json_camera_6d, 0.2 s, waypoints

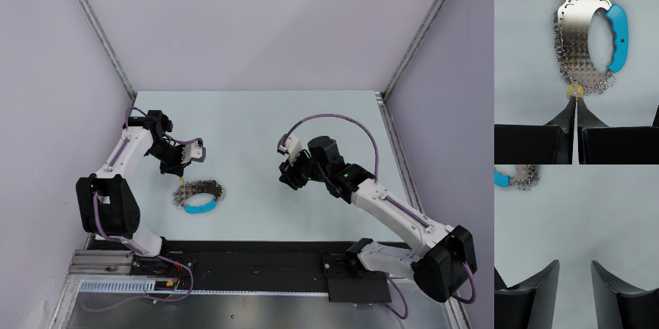R 119 29 866, -65 -9 76, 56 -74 39, 36. L -220 26 927, 47 45 76, 3 85 -52, 1. Camera 939, -2 -51 -86
{"right": {"position": [0.119, 0.029, 0.866], "rotation": [-0.524, -0.672, -0.524, 0.555, -0.736, 0.388], "gripper": 0.036}, "left": {"position": [-0.220, 0.026, 0.927], "rotation": [0.884, -0.265, -0.386, 0.027, 0.852, -0.523], "gripper": 0.001}}

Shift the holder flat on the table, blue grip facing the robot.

{"right": {"position": [0.121, 0.031, 0.869], "rotation": [-0.512, -0.677, -0.529, 0.548, -0.731, 0.406], "gripper": 0.036}, "left": {"position": [-0.214, 0.033, 0.931], "rotation": [0.896, -0.243, -0.372, 0.010, 0.849, -0.529], "gripper": 0.000}}
